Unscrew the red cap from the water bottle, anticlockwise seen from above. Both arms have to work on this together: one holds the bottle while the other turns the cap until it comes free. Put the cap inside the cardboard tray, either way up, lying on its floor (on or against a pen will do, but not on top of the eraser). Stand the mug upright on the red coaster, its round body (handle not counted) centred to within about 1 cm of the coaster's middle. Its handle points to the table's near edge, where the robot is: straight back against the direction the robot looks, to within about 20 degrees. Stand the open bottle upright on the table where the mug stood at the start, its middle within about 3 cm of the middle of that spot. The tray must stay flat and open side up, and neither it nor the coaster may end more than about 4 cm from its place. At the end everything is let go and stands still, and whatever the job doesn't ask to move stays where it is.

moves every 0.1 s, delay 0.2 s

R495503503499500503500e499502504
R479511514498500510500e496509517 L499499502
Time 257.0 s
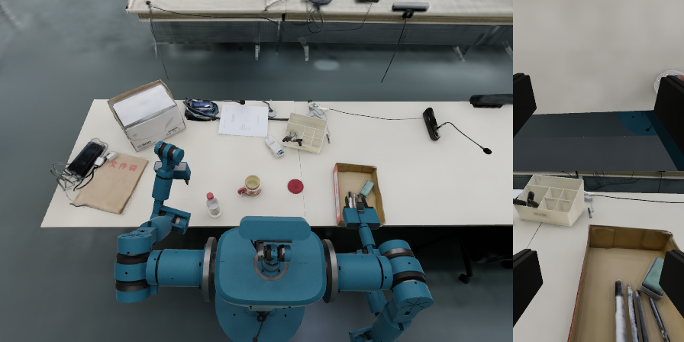C563 R622820379503535594600497498072e620804234 L412820399502600499600498496072e404795346

R457519526495499519500e492517533 L499499502
R433525536492498527500e487522549
R411524542488497532500e484523564
R392520543484495533500e481521576
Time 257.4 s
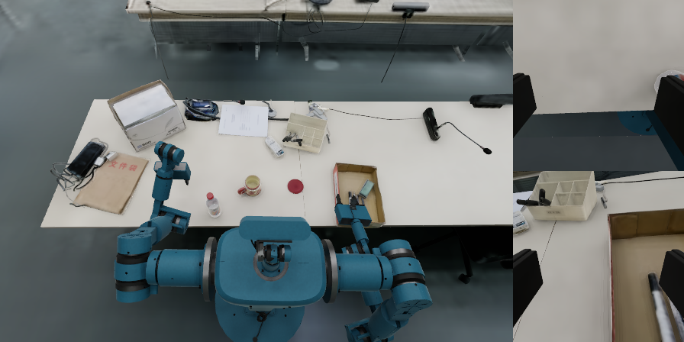C563 R613825384498540592599513497072e618807240 L412820399502600499600498496072e404795346

R379511539481492531500e478515585
R374503530478490527500e477506591
R378495519476490521500e476497593
R390491508476490514500e476487591
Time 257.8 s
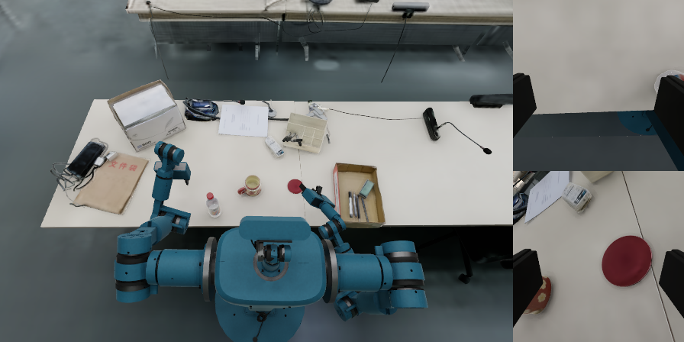C563 R569836401469553579580559492072e611816270 L412820399502600499600498496072e404795346

R407489499477491507500e477479585
R429489493479493500500e478473576
R449489492482495496500e480470565
R467490494486497494500e484471552
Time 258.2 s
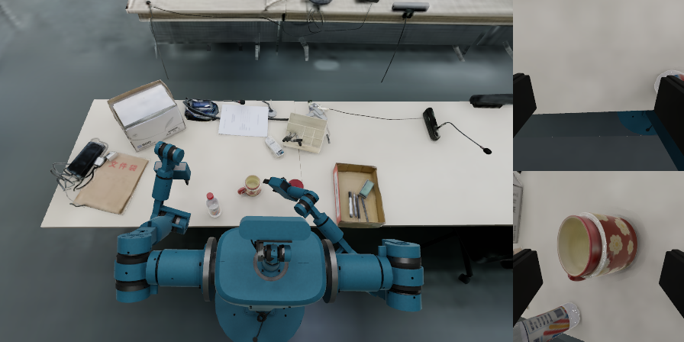C563 R518835403445570546566570473072e601810310 L412820399502600499600498496072e404795346

R481492496491498494500e488477537
R491495499496499496500e494486521
R497498502e498494508
R500499503
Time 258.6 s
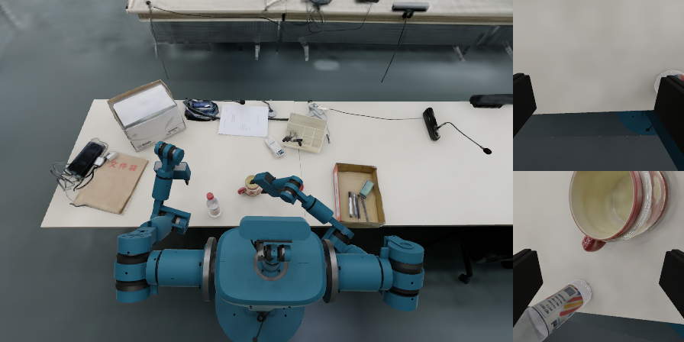C563 R505832400448580529572559463072e595800330 L412820399502600499600498496072e404795346

R501499502
R501500502
R500500502
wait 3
L501501499499501499500e500500500
L502505496498503497500e500502498
L504511492496506493500e500504494
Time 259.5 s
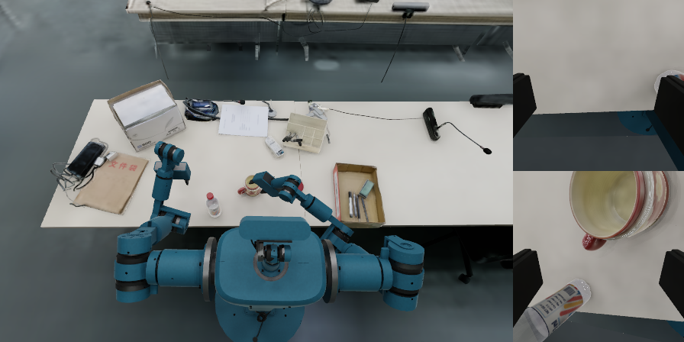C563 R504832400450582528572558462072e594799332 L412820399502600499600498496072e404795346

L508517487494509489500e501506492
L511520484494511486500e501508489
L514522481494513482500e501509487
L517522478495514478500e502510485
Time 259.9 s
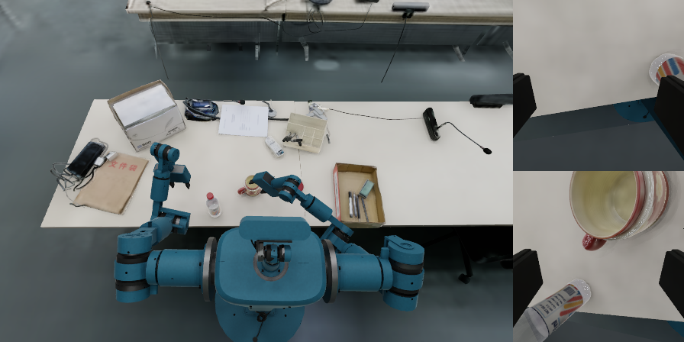C563 R504832400450582528572558462072e594799332 L413824396511599493599488487072e403796344

L519520477497514474500e503511484
L522517477500513472500e503511483
L523512478503511470500e503511481
L523507480506510468500e504510481
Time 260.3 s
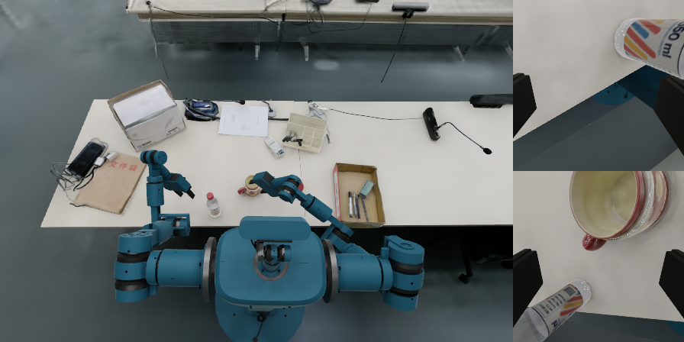C563 R505832400450582528572558462072e594799332 L422833386543588480581452467072e404801337

L522502484509507467500e505510481
L520497488513503467500e506510480
L515493491516499469500e506510480
L511490494517497471500e506509481
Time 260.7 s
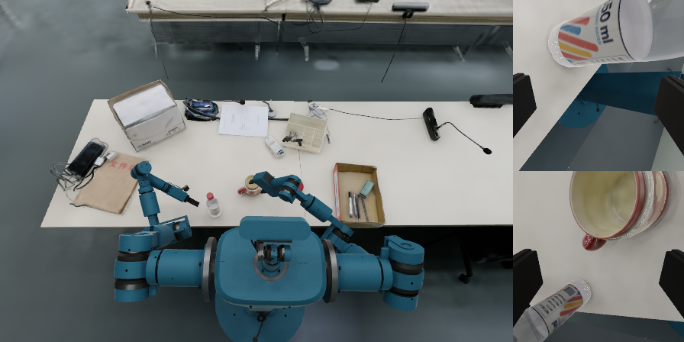C563 R505832400450582528572558462072e594799332 L430836379573564479550428452072e405804330

L506488497518494474500e505507483
L501486499518492477500e506507483
L497487500517491481500e505506485
L495488501515490484500e505504488
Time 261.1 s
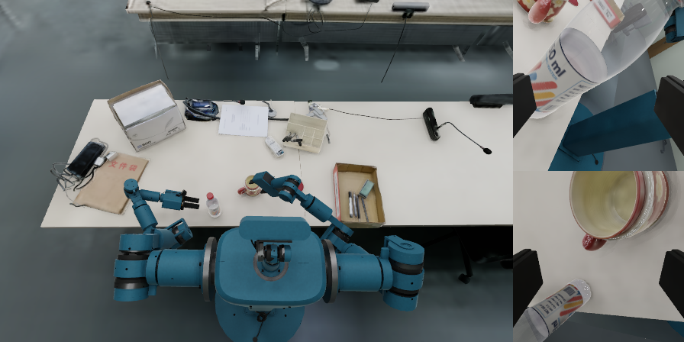C563 R505832400450582528572558462072e594799332 L435831376595530494519428434072e408808322

L494490501513491488500e505503490
L495493501509493492500e503502493
L496495501505496495500e501501496
L499498500502499498500e500500499
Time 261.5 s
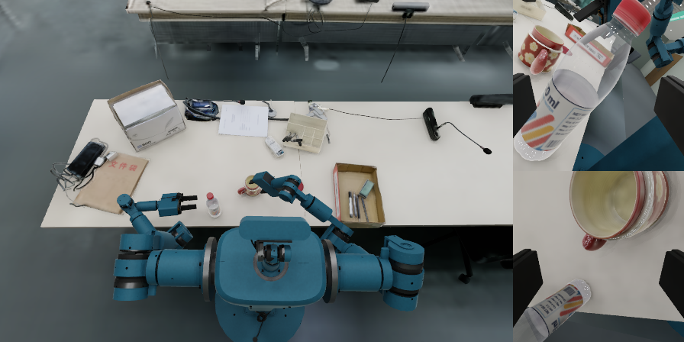C563 R504832400450582528572558462072e594799332 L434826377599505511512441420072e410810317

hold
hold
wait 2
R500500500489517506468 L502502501504500500500
R500500500479533511468 L504503501507500501500
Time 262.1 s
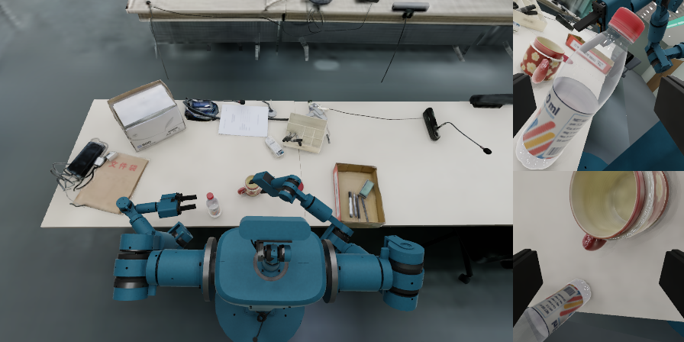C563 R504832400450582528572558462072e594799332 L433825377599501514512444418072e410810316

R499500498477536512480e489503490 L507505500510500502500
R498500498477536512494e493502494 L509506500513500502500
R500501500477536512500 L510507501513500502500
R499499500477536513500 L510507501513500502500
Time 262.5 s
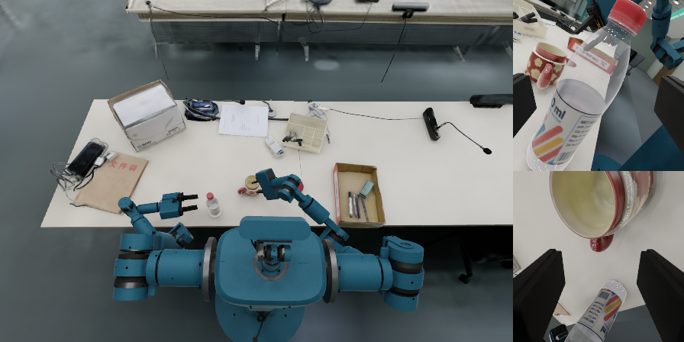C563 R504831400450582528536549421044e589800328 L435827377599500515514455412072e411811315

R497502500486520505494e497497504 L510507500514500502500
R496504500494504498495e508491520 L509507500514500502500
R499507505495500495500 L509507501513500502500
R496508505493500494500 L510507501513500503500
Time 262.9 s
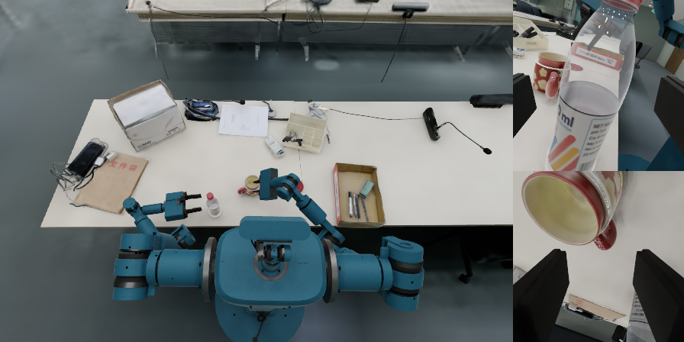C563 R503832400450583526496528404039e584799327 L439830378599500515515476404072e413811313

R495508505493500494500e497479528 L510507501513500503500
R495508505493500494500e500477530 L511506501513500502500
R498509507494500493500 L511505501507500501500
R496507506493500493500 L511505501
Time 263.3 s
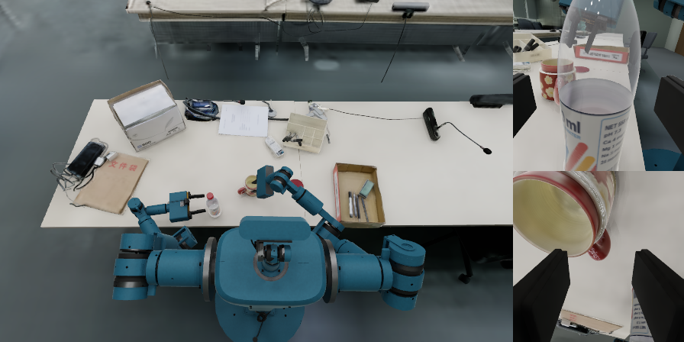C563 R502836401457589517498518402038e583792337 L443833378599500515515497401072e414812312

R495507504493500494500e489472523 L511504502
R495507504493500494500e489470523 L511503502
R499509505496500495500 L512503502
R497509503 L512504502
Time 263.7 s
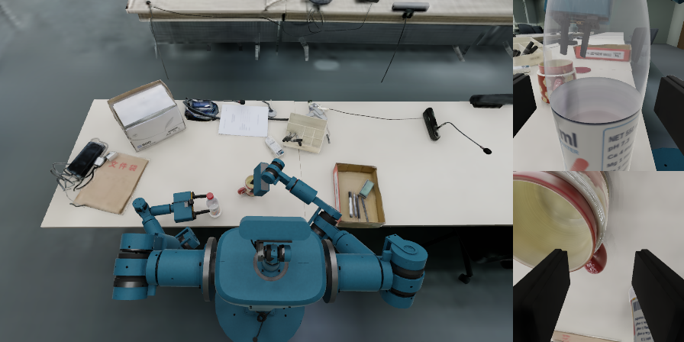C563 R500840403466594506499506400038e579783345 L448835379599500515515500401072e417812312

R499511501 L511504502
R500510500e504494506 L511503501e501502496
R500507499e506492509 L507502501e498502495
R503505502 L504502500
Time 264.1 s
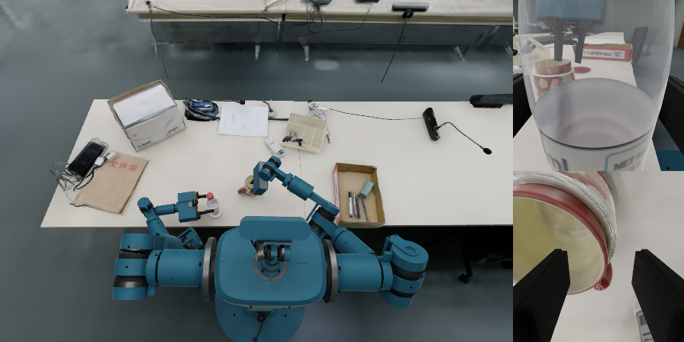C563 R499844404468595504500504400038e577778348 L452836379599500516516500401072e419812312

R501505501 L504501501
R500503500499500499463 L503500500500500500460
R500500500499500499463e500496504 L501500500500500499460
R499499500500500500475e503497503 L500500500500500500460
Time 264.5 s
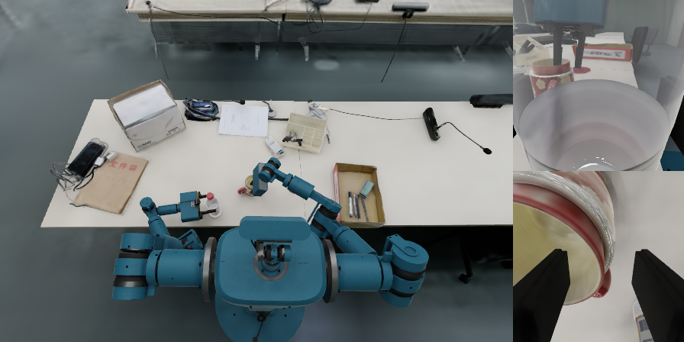C563 R500846404469595504499504400038e579777350 L454837380599500515515500401072e419812311

R499499500501500500491 L500500500500500500460
L500500500500500500460
L500500500500500500460
hold
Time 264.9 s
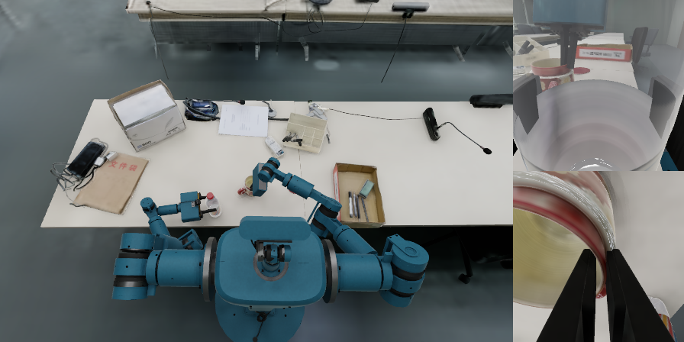C563 R499847404469595504500504400006e579776351 L455837380599500515515500401062e420812310

R500495500 L500494500
R500489500 L500487500
R500482500 L500480500
R500477500 L500475500
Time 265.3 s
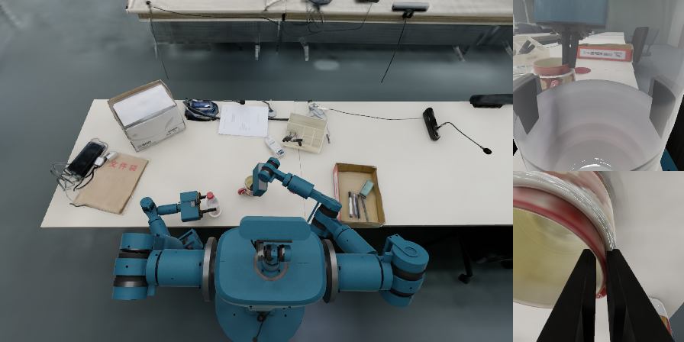C563 R500845403470595504500504400006e579776351 L455836380599500516516500401062e420812310

R500485501e506491509 L500484500e500502495
R500495501e505493507 L501496500e496502495
hold
hold
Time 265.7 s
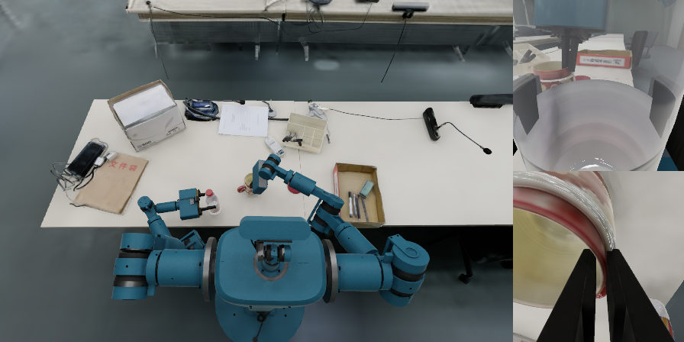C563 R499839403469595503500504400006e581774353 L455828380599500515515500401062e422812309

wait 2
R501501501e500499501
R506501503500497499496e501499501
R512502505500494498496e503500502
R517502507501493498496e506500502
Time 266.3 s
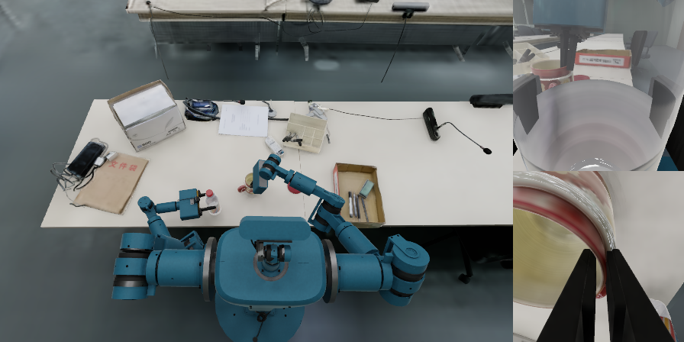C563 R500839404470595504501504400006e582773354 L455828379599500515515500401062e422813309

R523502509501491498496e509501503
R528503510501488497496e510501503
R532503511501487497496e510500504
R534503510500486497496e512500504
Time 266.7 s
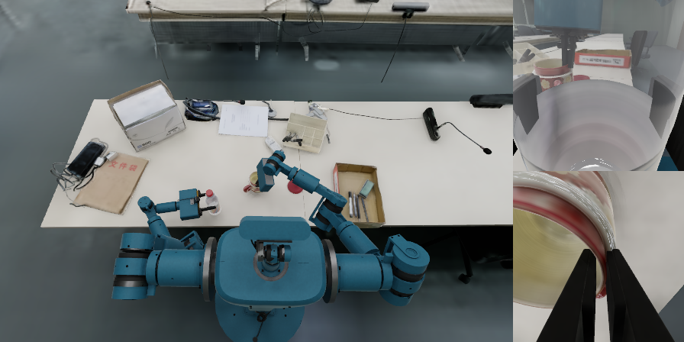C563 R508840406473596501514505401006e584773355 L455828379599500515515500401062e422813309

R537503509500484497496e512500504
R538503509500483498496e514500504
R538503507499483499496e514500504
R539502505498483499496e514500504
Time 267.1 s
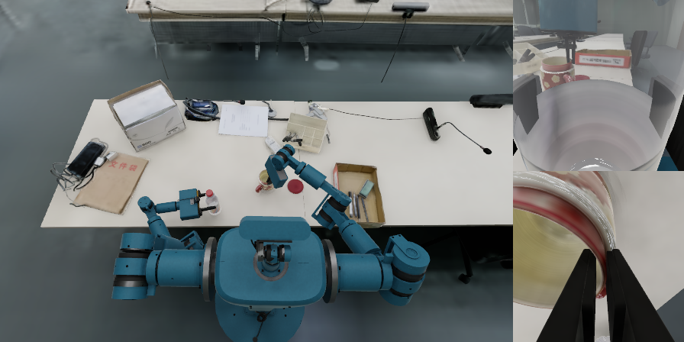C563 R524841410478597495538504407006e589773357 L455828379599500515515500401062e422813309

R538501504498483500496e514500504
R536501503498483501496e514500503
R535501501498484501496e513500503
R532500500498485502496e513500502
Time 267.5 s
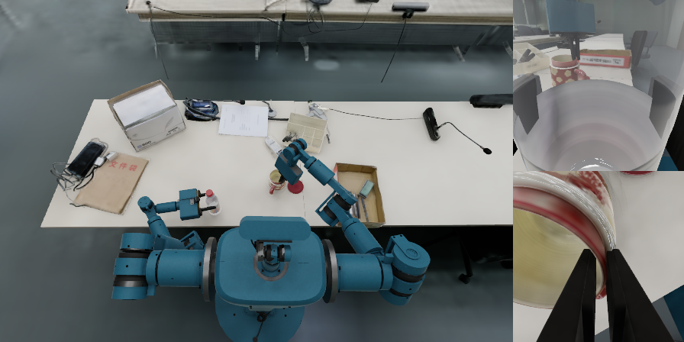C563 R540842412480597487561502421006e594773358 L455828379599500515515500401062e422813309

R529499498498485503496e512500502
R525499498498487503496e510500502
R521499498498489502496e508499502
R517499498498491502496e507499502
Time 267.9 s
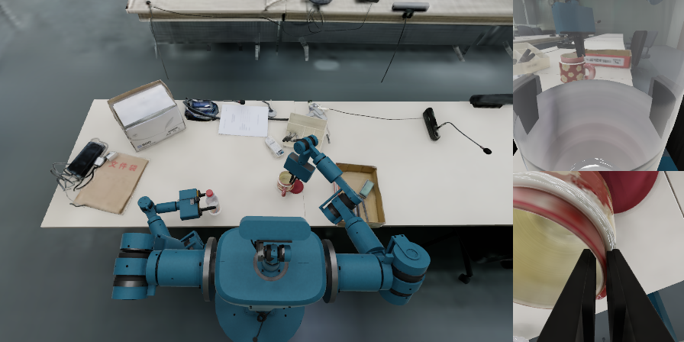C563 R552842411481596480577502436006e599773359 L455828379599500515515500401062e422813309

R512499499499494502496e505500501
R507500499500497501496e504501500
R502500500e502500500
hold
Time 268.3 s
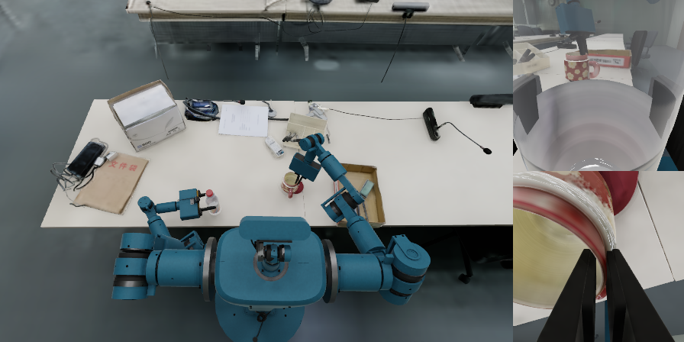C563 R559842410481595475585503447006e602772360 L455828379599500515515500401062e422813309

hold
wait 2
R503501500
R506501501
R509501502
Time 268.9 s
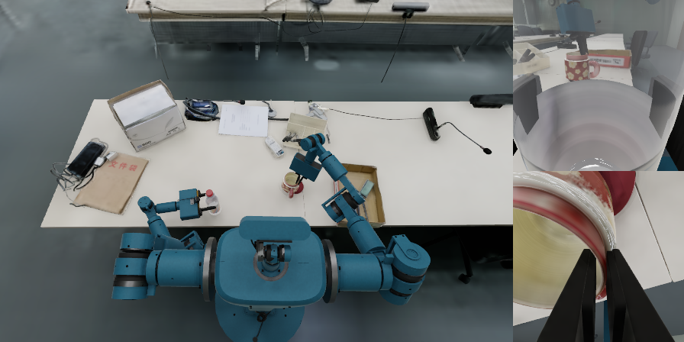C563 R560842410481595475585504448006e602773360 L455828379599500515515500401062e422813309

R511502503
R512502504
R512502503
R510505502
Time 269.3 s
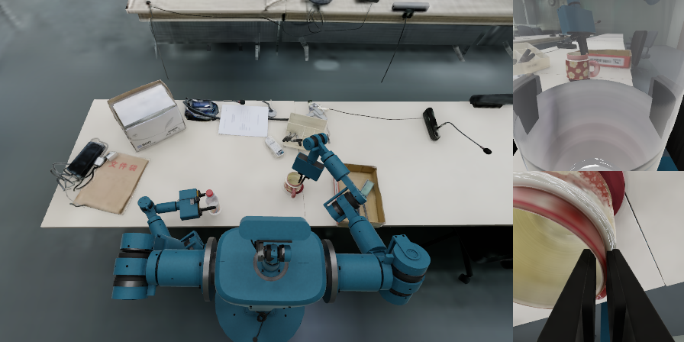C563 R564843411481595475585503448006e604773360 L455828379599500515515500401062e422813309

R507508502
R504507501
R501505500
R500503500500500500540
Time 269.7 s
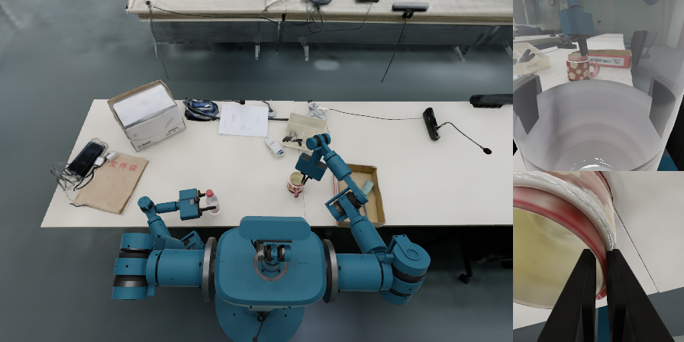C563 R567845412481595475585503448006e606773360 L455828379599500515515500401062e422813309

R500501500500500500540
R500500500500500500531
R500500500500500500515
hold
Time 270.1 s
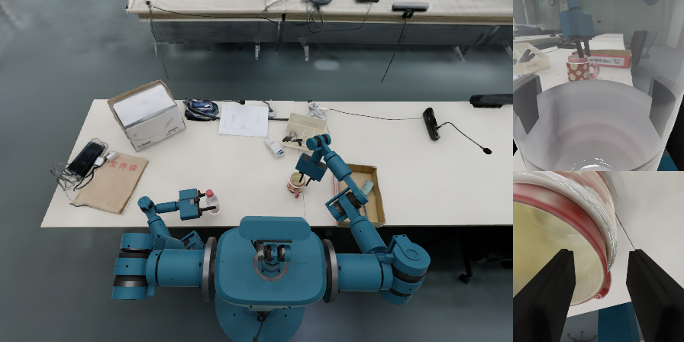C563 R568846412481595475585504448038e606773360 L455828379599500515515500401062e422813309

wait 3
R501480499
R500460498
R502454497
R503455495
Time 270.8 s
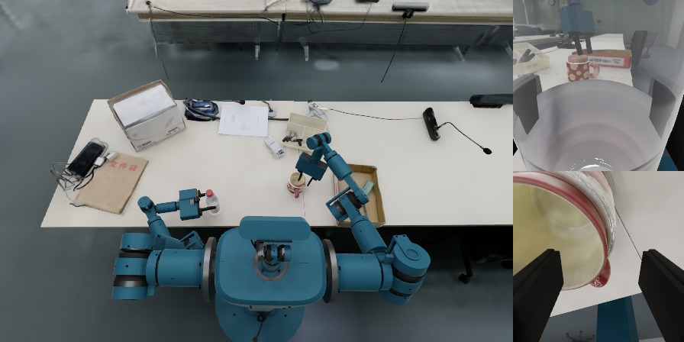C563 R567843411481595475586503448046e607773360 L455828379599500515515500401062e422813309

R503455494
R503455493
R502465495
R501476497
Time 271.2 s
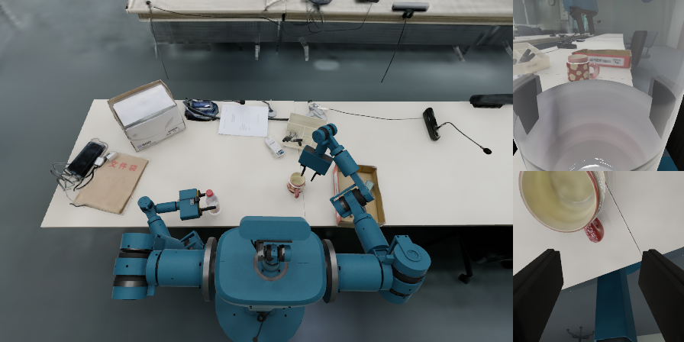C563 R568821408481595475586503448046e611770362 L455828379599500515515500401062e422813309

R501488499
R500497500
hold
hold
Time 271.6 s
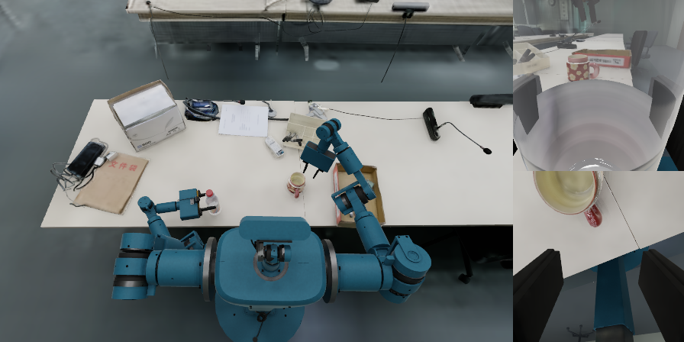C563 R569812407481595476586504448046e613767363 L455828379599500515515500401062e422813309

L504501505e500499502
L517503518501501503490e501498508
L535505533503501507490e504497514
L550505543506502509490e506495519
L560505546509503511490e507493523
